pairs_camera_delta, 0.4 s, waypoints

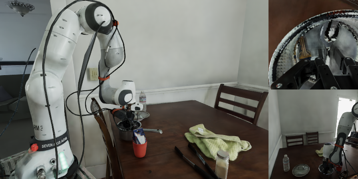R -32 285 929, 2 98 22, -61 -16 77, 29. Camera 498, -3 -98 -22

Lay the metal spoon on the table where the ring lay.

position x=-1 y=-2 z=-1 rotation rx=-0.1 ry=+0.0 rz=-0.1 grip=+1
